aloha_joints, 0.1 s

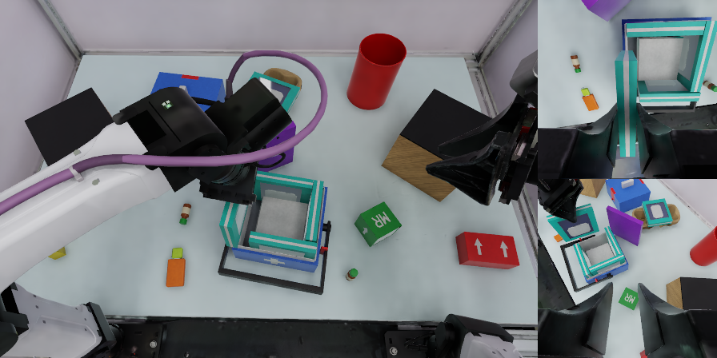R joints -12 58 76 -65 -58 -42, 223 -215 335, 52 76 -38, 82 -57 0, 34. L joints -51 95 93 -71 -15 -38, 228 63 209, 40 -7 -92, -18 -98 0, 20. Camera 0 -2 707, 45 2 -89, 2 -100 -1
[-0.898, 1.656, 1.627, -1.239, -0.265, -0.669, 0.23, -0.208, 1.011, 1.331, -1.126, -1.021, -0.726, 0.38]

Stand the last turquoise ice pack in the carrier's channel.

[-0.903, 1.635, 1.533, -1.122, -0.287, -0.679, 0.00, -0.208, 1.007, 1.335, -1.133, -1.020, -0.728, 0.39]
